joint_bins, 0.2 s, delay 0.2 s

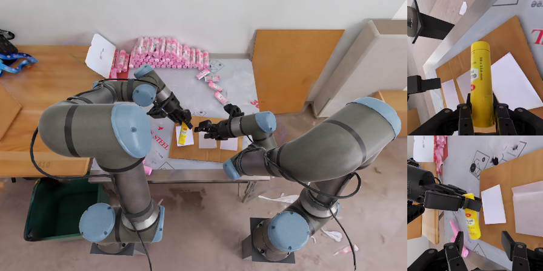R joints -53 -103 -142 18 121 54, 394 -8 124, 19 75 -63, 0 -64 -77, 62. L joints -86 -107 -111 -75 57 -145, 450 55 84, -31 -54 -78, 32 71 -62, 29. Camera -140 -20 1037, 50 0 -87, 4 -100 2

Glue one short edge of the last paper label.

126 131 127 125 130 126 181 133 133 121 135 124 142 1
